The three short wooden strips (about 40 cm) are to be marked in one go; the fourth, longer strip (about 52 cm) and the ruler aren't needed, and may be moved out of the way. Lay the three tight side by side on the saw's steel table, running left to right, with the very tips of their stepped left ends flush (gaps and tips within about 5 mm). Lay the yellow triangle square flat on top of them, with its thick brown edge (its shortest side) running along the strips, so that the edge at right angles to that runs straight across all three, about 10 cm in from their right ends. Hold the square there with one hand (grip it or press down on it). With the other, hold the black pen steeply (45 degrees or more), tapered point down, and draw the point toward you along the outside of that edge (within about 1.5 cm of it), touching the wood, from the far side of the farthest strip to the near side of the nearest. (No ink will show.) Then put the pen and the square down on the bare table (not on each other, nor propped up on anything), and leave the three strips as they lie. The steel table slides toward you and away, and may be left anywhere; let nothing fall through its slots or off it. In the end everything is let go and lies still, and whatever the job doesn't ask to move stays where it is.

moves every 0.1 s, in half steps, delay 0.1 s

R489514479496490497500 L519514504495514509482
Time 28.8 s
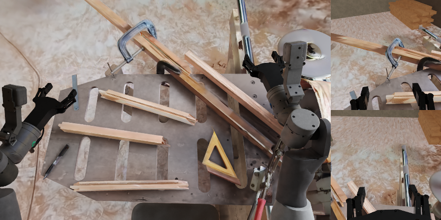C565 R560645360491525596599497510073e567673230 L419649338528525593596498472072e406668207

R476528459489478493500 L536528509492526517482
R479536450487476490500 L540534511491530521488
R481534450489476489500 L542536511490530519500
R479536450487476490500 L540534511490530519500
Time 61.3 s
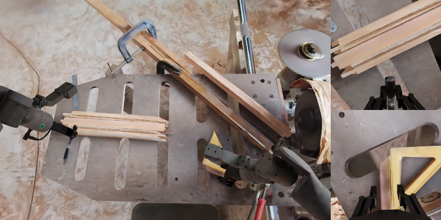C565 R537710287468594514539499592035e615640223 L415691318518598513590489458015e374596243

R494514497500500502465 L531470518526492481490
R494506497500500502465 L529470518526492481490
R494500499500500502479 L533470518526494481490
R496500499500500502483 L530472516526494481490
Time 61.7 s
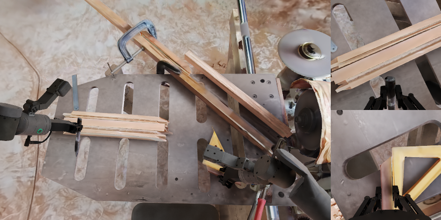C565 R537712287468594515539499592018e615641222 L421685322530590533590484460015e371601233

R496500499500500502483 L530474516526494481490
R496500499498500500483e503494508 L530478514526492481490
R494478501e506488513 L532482512526494482490
R499456504 L530486510526494482490
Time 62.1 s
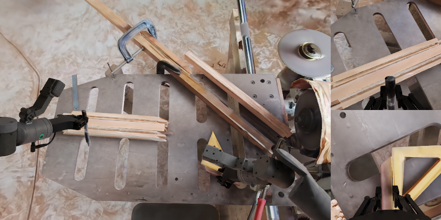C565 R535712286467593514539500592018e615641223 L428679327540576552590479461015e369605224

R480444515 L532490510524494483490
R467444524 L531492508524494483490
R444452532502496502490 L529496508524494485490
R438462536504494499490 L527500505522494485490
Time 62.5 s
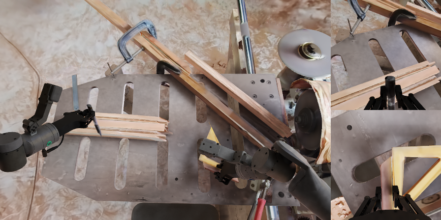C565 R530702288466593513539502592018e615638230 L434674331546558568589476460015e369607220

R468476536505496495490e497440589 L518504500513498490490
R467482541505494495490 L518506502513498492490
R442488536502490500490 L525500509519496489490
R446490531502488500490 L522508501513498492490
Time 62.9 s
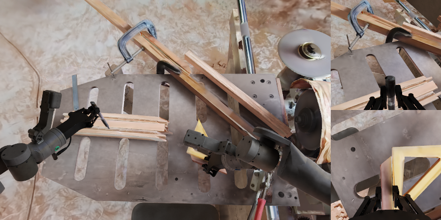C565 R521698294467593512536500593018e612630247 L438673333548543577588474460015e369607221

R448494531502488500490 L522510501515498492490
R440498532500488500490 L523508505519496491490
R441500530500488500490e456480564 L522514501513498492490e504512534
R441500530500488500490e454470564 L523514503515498492490e506520533
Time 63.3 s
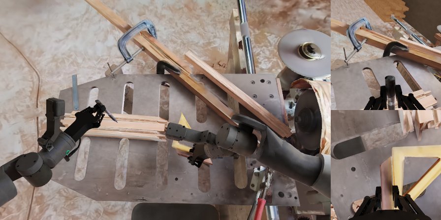C565 R509698300465593509528501596018e604630260 L443672334548528583587474459015e369606228

R440498536502486498490 L521512505519496491490
R444496532502488500490 L522516501515498492490
R444498532502488500490 L523512503515498492490
R442500532500486500490e442468550 L523512505517498492490
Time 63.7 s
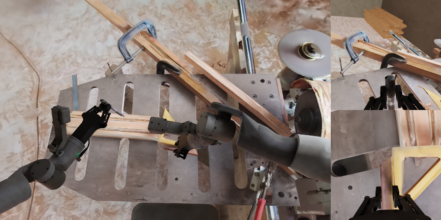C565 R498698306465593507519500598018e594625271 L446672336547513587587474457015e371610236

R446498531502488500490e443462546 L525514503515498492490
R473498522502494498490 L514514500508500497490
R478502515502496498490 L514512500508500497490e510528517
R474506516500494500490 L517508504511498494490e515534520
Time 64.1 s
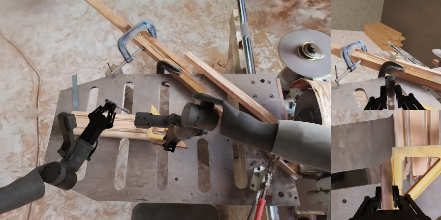C565 R489698311465593504512500599018e585621278 L450673337546501589586475456015e374614244

R470506514500494500490 L519512504509498493490
R479504513 L514510502507498495490
R487506506500496500490e481478513 L514510502
R492510503e487478510 L516512500502500500490
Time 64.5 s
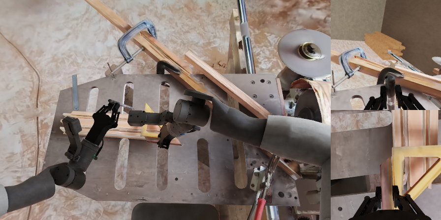C565 R484699313464593503509501600018e580620281 L453674338544494589586474456015e377620248

R499512508 L516510500e506526497
R496510503 L514512500502500500490e503528494
R496512501 L504508499
R498514500 L502506500
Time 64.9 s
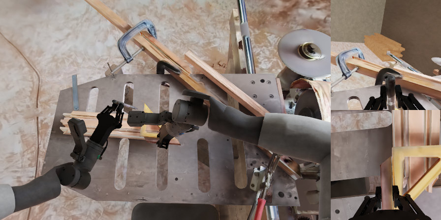C565 R484701313464593503508500600018e578618282 L455675338544492589586475455015e378623248

R498510500e494492503
R500506498e497490504
R504506497
R504506497
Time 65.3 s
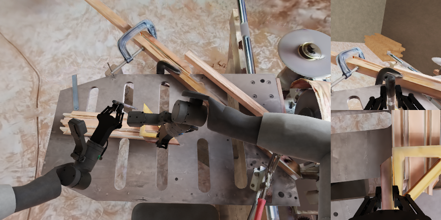C565 R483702314464593503508500600018e578617282 L455675338544492589586475455015e378624248

R502506498
R502504498
R502504498
R504504497
R504504497
R502504498
R502504498
R504504497
R504504497
R502504498 L501508494
R502504498 L501516490
R504504497 L502522486
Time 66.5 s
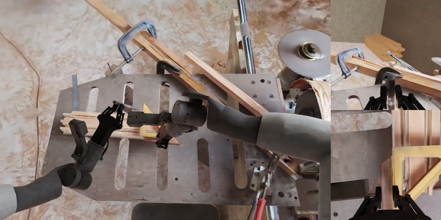C565 R483702314464593503508500600018e578617282 L456676338544491589586475455015e378624248

R504504497 L502524486
R502504498 L500518484496502501490e495516480
R502504498 L498512484e490510471
R504504497 L492506483496500503490
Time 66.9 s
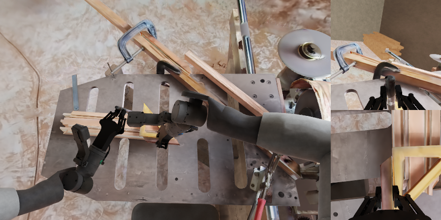C565 R483702314464593503508500600018e578617282 L456680335545493589585475455015e378627247

R504504497 L497506480494502503490
R502504498 L495506476494500503490
R502504498 L496506472494500503490
R504504497 L496506468494502503490
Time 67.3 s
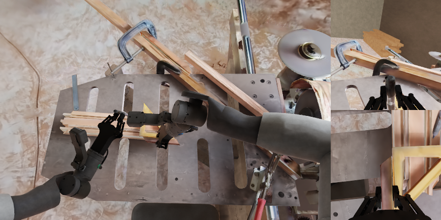C565 R483702314464593503508500600018e578617282 L456680331545495589586475455015e377626243

R504504497 L496508468494502503490e488494469
R502504498 L496508468492500503490e488496467
R502504498 L496506468492500503490
R504504497 L496506468494502503490
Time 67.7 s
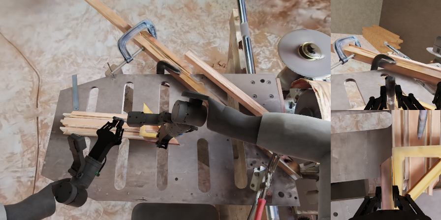C565 R483702314464593503508500600018e578617282 L455680325546499589585474455015e374624239

R504504497 L496506470494502503490
R502504498 L498506468495500505490
R502504498 L498508468495500505490
R502504498 L498506468492502503490
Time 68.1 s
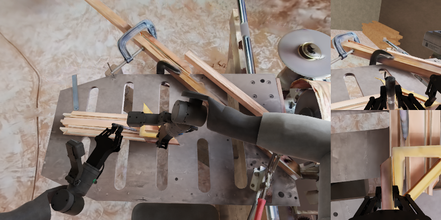C565 R483702314464593503508500600018e578617282 L455681319547502588586475455015e373622235

R502504498 L496506468494502503490
R504504497 L498506468494502503490
R504504497 L498506468494500503490
R502504498 L496504468494500503490
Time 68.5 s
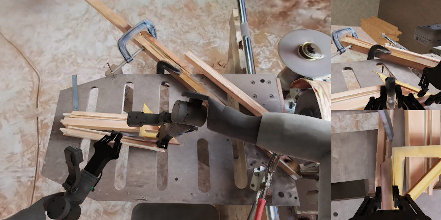C565 R483702314464593503508500600018e578617282 L455681314548506588586475455015e371619232

R502504498 L498506466492502503490
R504504497 L494500472494502503490
R504504497 L489494477
R502504498 L482480486
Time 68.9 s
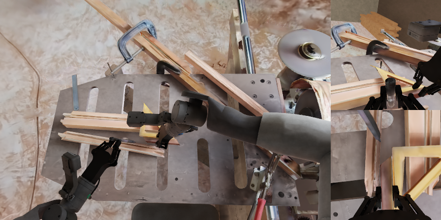C565 R483702314464593503508500600018e578617282 L454681309549509587586475455015e370616228

R502504498 L479474493
R502504498 L486482498
R502504498 L496492501
R502504498
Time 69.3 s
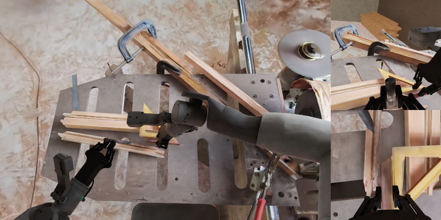C565 R483702314464593503508500600018e578617282 L451677307549510587586474455015e369612224

R502504498
R502502498
R502502498
R502504498
R502504498
R502502498
R502502498
R502504498
R502504498
R502502498
R502498498 L474500483504492499490
R502494498 L447502469508482499490
R502490498 L436512458506480497490
R500486500 L438514456506480497490
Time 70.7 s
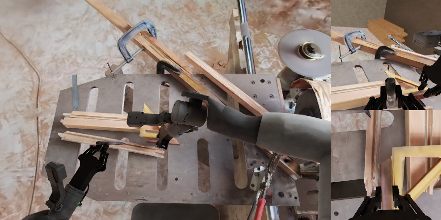C565 R484702313465594503508500600018e578617282 L445676304542505591589476461015e369612223

R498488502 L447520465504482499490
R499488506 L460528471502486498490
R499490506e501480504 L482538486502494498490
R499490506e501476504 L497552496
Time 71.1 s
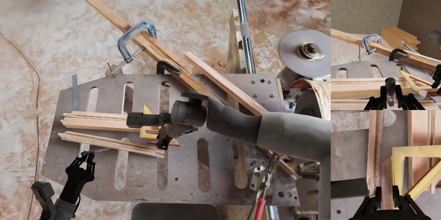C565 R484702312465594502508501600018e578616282 L434679298531500595593476470015e369614223

R499490510 L503542510
R495490507 L504530518
R494492503 L507514525
R496496503 L508504531e502512500
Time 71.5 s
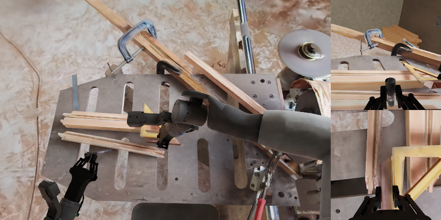C565 R484701313465594502508500600018e578614283 L434686300530501595593476471015e371619227

L509500535e502510498
L506500533
Re497482504 L508500531
Re497482504 L508498533
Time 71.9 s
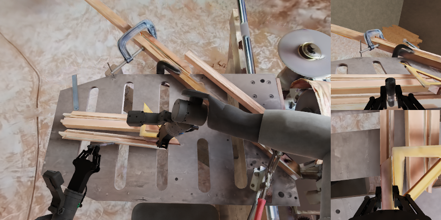C565 R483701313464593502508501600018e578613283 L436687307530501595593476471015e371621228

R503500504 L508500533
L508498531
L507498525
L505498520
